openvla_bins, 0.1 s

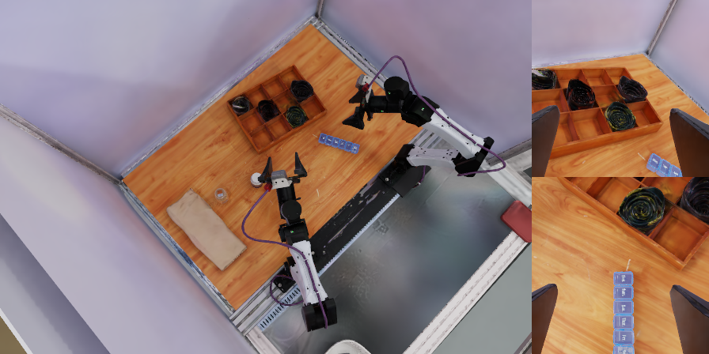R 293 -235 1290, -86 -9 50, 31 -88 37, 89. L 56 -61 1182, -15 -98 10, 94 -18 -30, 81. Camera 1467, 1 -24 -97

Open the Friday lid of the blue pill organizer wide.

128 130 134 126 136 125 238 136 128 136 125 126 130 220
